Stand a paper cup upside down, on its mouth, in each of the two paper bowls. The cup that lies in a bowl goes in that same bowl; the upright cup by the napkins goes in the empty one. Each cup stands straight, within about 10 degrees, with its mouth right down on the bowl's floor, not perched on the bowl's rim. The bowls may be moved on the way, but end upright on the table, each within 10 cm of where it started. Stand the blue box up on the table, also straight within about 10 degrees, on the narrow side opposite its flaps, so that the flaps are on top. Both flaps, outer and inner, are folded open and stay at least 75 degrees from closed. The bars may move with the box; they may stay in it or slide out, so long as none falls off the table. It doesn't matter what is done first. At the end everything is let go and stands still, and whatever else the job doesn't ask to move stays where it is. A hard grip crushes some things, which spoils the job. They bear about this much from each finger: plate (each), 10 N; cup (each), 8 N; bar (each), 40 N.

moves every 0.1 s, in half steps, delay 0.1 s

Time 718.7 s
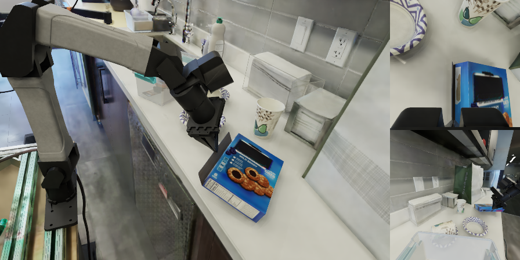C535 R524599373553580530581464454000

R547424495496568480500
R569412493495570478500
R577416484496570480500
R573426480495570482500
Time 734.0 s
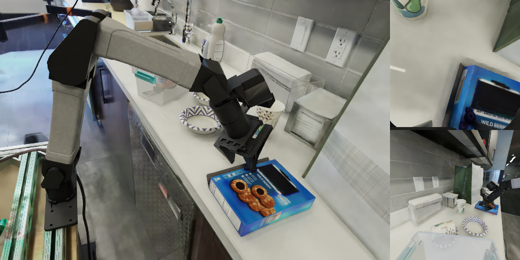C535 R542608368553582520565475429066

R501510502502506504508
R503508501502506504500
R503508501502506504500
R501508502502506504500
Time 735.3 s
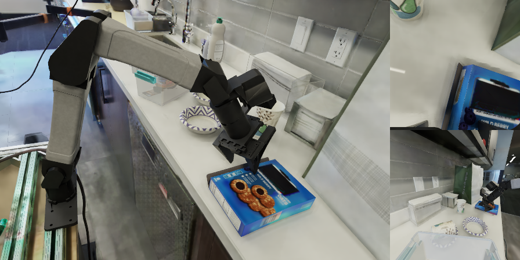C535 R543608368554582519563476426074

R499508498
R499508498
R499508498
R499508498
R500498500
R500488500
R497468504
R497450506
R492442511497504495500
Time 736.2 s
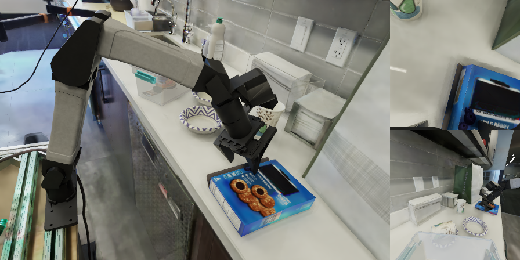C535 R543608369551584518563478426074

R491436516496510488500
R492446520492520477460
R493448517489526467460
R495450507492524468468
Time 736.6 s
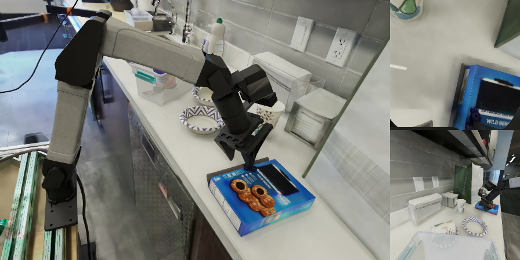C535 R542607371554584510557473422039

R493456508496522471489
R502458504498522470508
R511448499496522463500
R518438500498516462500
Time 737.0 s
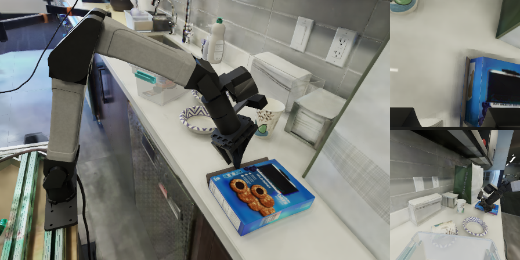C535 R537613373555584501549469418028

R523430501501510463500
R523428501503506467500
R521428500502502470500
R516428501501500472500
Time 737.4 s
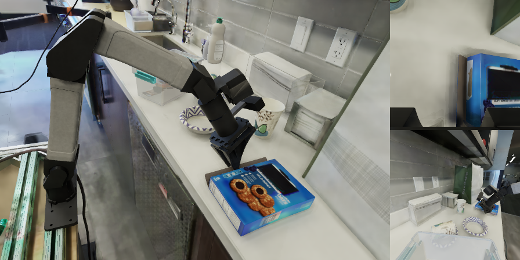C535 R538613373559581498543466416028

R514428501502498474500
R513428502502498474500
R513428502502498474500
R513432502501498477500
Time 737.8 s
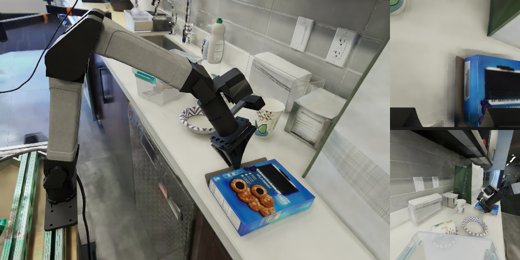C535 R539611373562579498542465416028

R511448503502498483500
R507472501500498491500
R502492499
hold
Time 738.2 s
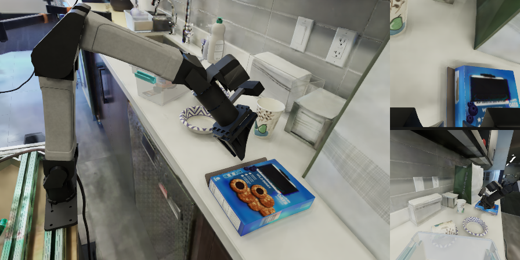C535 R540604373568573499539462416028

hold
R497510499
R498516501498498505500
R498526501498500508500
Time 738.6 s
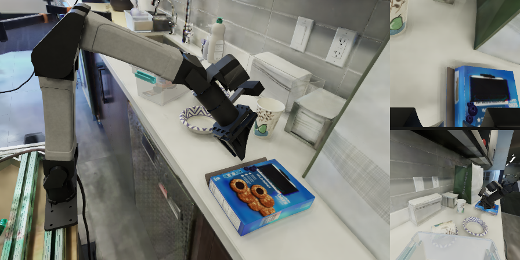C535 R540604373568573499539462416028

R498532501498500510500
R498538501497500511500
R498544501498500513500
R498546501498500513500
R496550502497500515500
R496552502497500515500
R496550502497500515500
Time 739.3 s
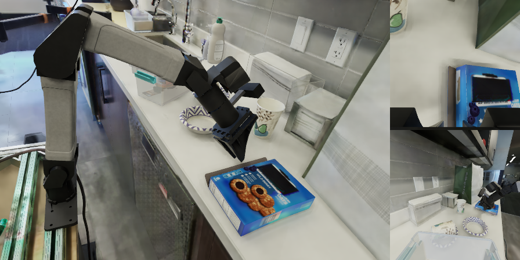C535 R540606373567574498540462416028

R496544502498500513500
R498536501498500513500
R498532501498500510500
R497532499498500510500
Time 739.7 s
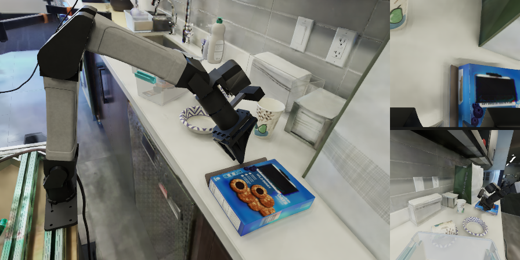C535 R540608373566575498540462417028

R497532499498500510500
R498528501498500510500
R497518499499500507500
R497504499
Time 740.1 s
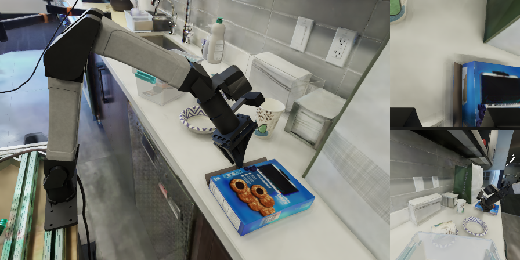C535 R540612373562578497542463417028

R498494501
R501492502
R501492502
R503490501
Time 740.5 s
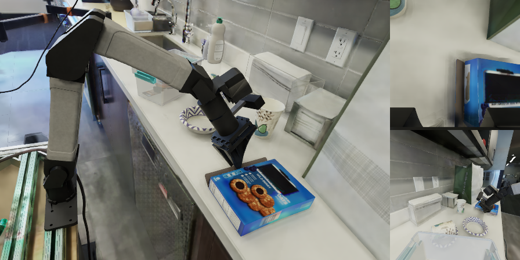C535 R539612373562579497542464417028

R503492501
R503494501
R501496502
hold
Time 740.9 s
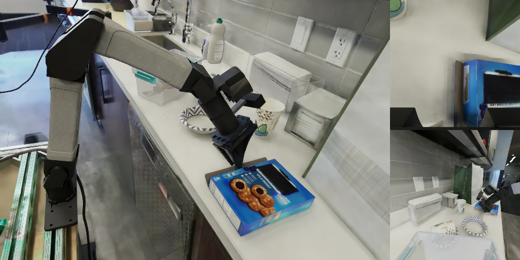C535 R540612373562578497542464417028

hold
R503498496
R506498490
R509498486501500497472
R509498484501500497472
R509498484499500498486
R508500485
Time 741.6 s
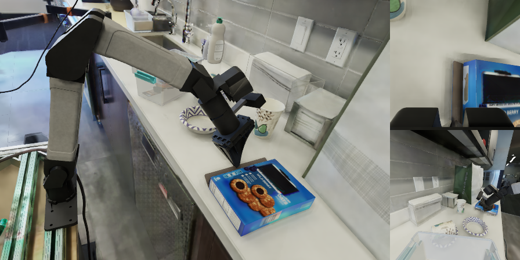C535 R540611373562578497542463417004

R506494486
R504490486
R506472486
R504456486497498499497
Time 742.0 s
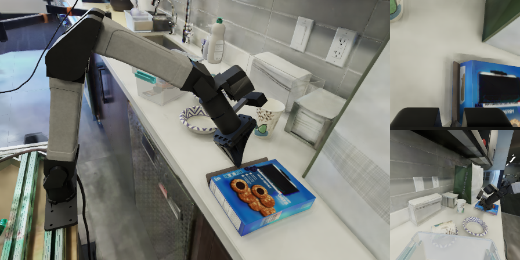C535 R541610372563578496541463417002

R504444486496498497500
R504438486495498498500
R506430481494498497500
R508424477493498495500
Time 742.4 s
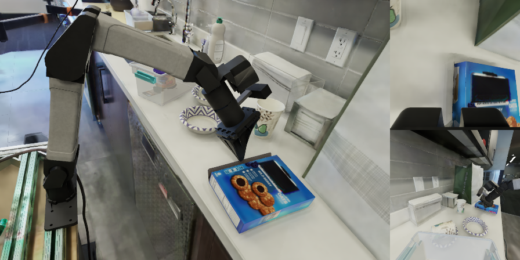C535 R542602371563578496542462417001

R511428469493498495500
R512432462491498496500
R515436456491500496500
R516442453489500497500
